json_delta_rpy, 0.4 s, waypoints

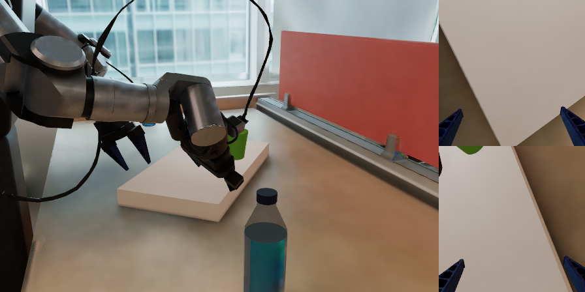R 471 -208 86, 33 64 -69, 56 -72 -41, 103. L 298 -74 91, 47 -16 -87, 47 -78 40, 103. Camera 195 -1119 467, 29 91 -31, 95 -30 -1

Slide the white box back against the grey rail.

{"right": {"position": {"x": 4.6, "y": 6.4, "z": -21.8}, "rotation": {"roll": -0.5, "pitch": -0.9, "yaw": -0.2}, "grip": 1.00}, "left": {"position": {"x": 5.5, "y": -0.5, "z": -23.9}, "rotation": {"roll": 0.1, "pitch": 0.0, "yaw": 0.1}}}
